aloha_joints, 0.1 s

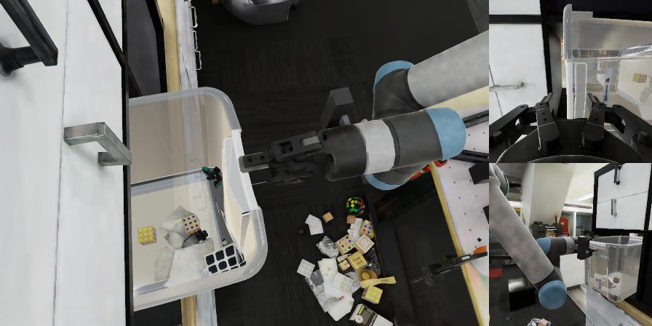R joints -198 -66 123 -237 -69 90, 654 18 325, 100 5 0, 0 1 -100, 51. Camera 690 196 839, -5 -35 -94, -99 15 0
[-3.464, -1.144, 2.153, -4.145, -1.196, 1.575, 0.61]

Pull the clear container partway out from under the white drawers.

[-3.492, -1.225, 2.221, -4.132, -1.168, 1.575, 1.00]
